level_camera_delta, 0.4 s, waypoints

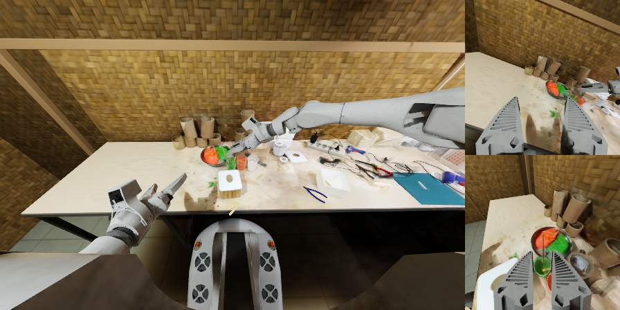R 6 452 570, -67 67 31, 42 0 91, 48. L -243 416 317, -2 39 92, 94 -32 15, 119. Base. Camera 637, 0 66 75, 100 -1 0

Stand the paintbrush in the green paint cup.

R534459487500501500501 L500500500500500500501 B500500500
